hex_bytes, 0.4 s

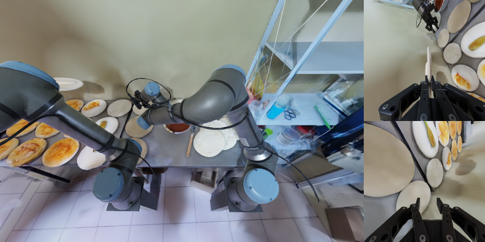R -321 634 688, -54 72 43, -58 -69 43, 50. L -766 400 566, 55 34 77, -20 94 -28, 10. Camera 771, -1 78 62, 100 1 0

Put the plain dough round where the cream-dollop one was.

5B67493ED7A47428B06F1800800800800800800FEE
